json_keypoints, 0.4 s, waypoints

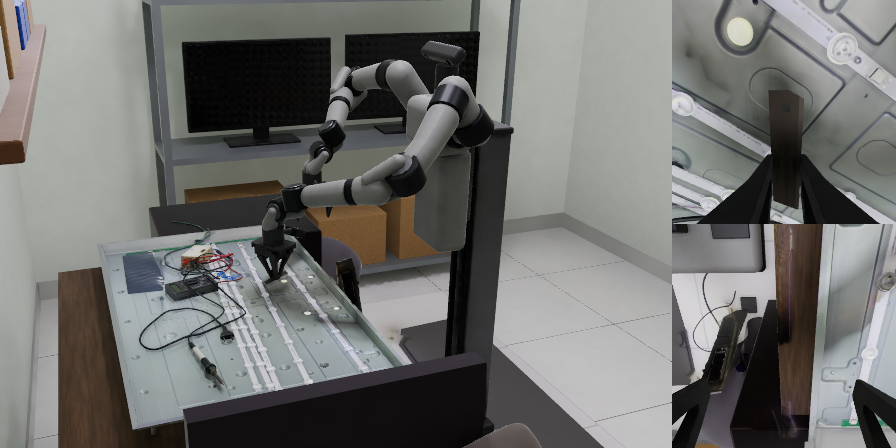R 300 -190 162, -1 -1 -100, 100 -3 -1, 89. L 477 32 92, -1 0 -100, -57 82 0, 17. Camera 912 1701 859, -32 -88 -34, -94 34 0
{"right": {"points": [301.2, -188.5, 281.9, 245.0, -188.4, 162.6, 354.1, -191.2, 161.1]}, "left": {"points": [478.5, 32.3, 212.4, 466.8, 47.1, 92.5, 487.7, 16.6, 92.4]}}

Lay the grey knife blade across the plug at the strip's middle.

{"left": {"points": [498.5, 64.6, 211.8, 495.8, 82.0, 91.8, 501.2, 47.8, 91.8]}}
